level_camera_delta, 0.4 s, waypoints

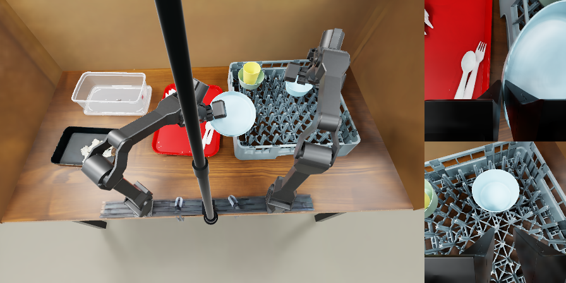R 344 592 578, 18 82 54, 95 0 -31, 20. L -26 687 493, 38 80 46, 91 -41 -3, 1. Camera 859, -2 87 48, 100 2 0

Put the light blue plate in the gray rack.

R500500500500500500499 L613532506467479495499
